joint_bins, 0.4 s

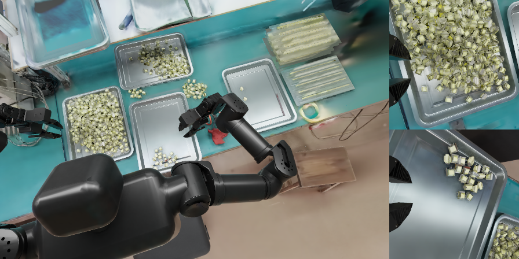R joints 28 -64 -17 -123 -5 -1 82, 267 -273 64, -12 55 -83, 95 31 7, 27. L joints -93 69 -90 -120 16 32 -79, 400 232 154, -7 -25 -97, -96 28 0, 26. Camera -22 -232 1062, 27 -9 -96, -30 -95 0

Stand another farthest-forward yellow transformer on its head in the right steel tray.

104 156 180 128 102 142 110 76 128 128 128 128 128 128 128 74
